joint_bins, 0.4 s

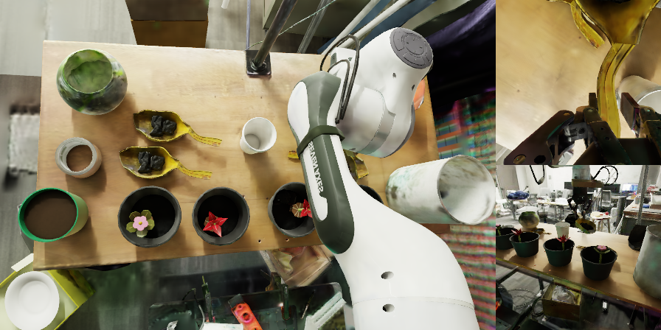R joints 9 23 -19 -92 9 114 -51, 660 -78 178, -1 2 -100, -62 78 3, 27. Camera 444 211 842, 16 -21 -97, -2 -98 21

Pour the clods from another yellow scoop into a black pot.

129 128 127 127 129 128 127 1
